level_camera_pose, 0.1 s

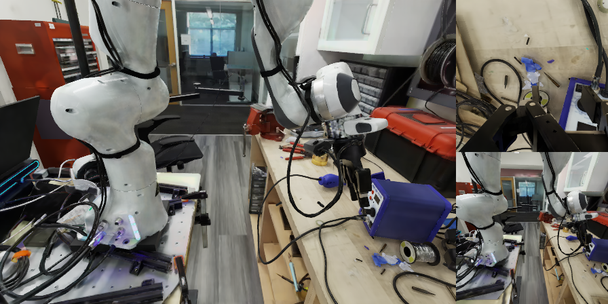R 350 357 457, 25 89 -39, 17 35 92, 49. Camera 480, 1 45 90, 100 -3 0
R588589364525589461517535592049

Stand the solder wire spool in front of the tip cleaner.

R589585358526594477516519597050
